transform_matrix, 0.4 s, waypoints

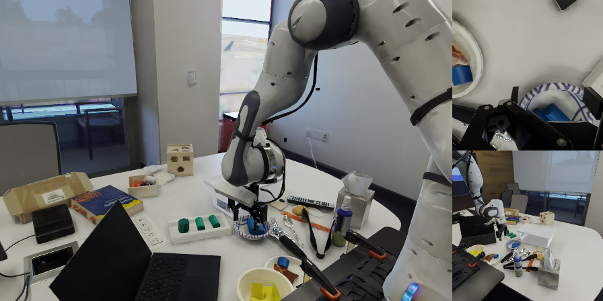R 505 18 95, 0 0 -100, 98 22 0, 81. Camera -87 588 664, 73 -59 -34, -61 -79 3
matrix: -0.219 0.976 0.003 0.505 0.976 0.219 -0.003 0.018 -0.004 0.002 -1.000 0.095; gripper: 0.081

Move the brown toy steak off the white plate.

matrix: -0.691 0.722 0.016 0.346 0.723 0.691 0.023 0.002 0.005 0.027 -1.000 0.092; gripper: 0.087
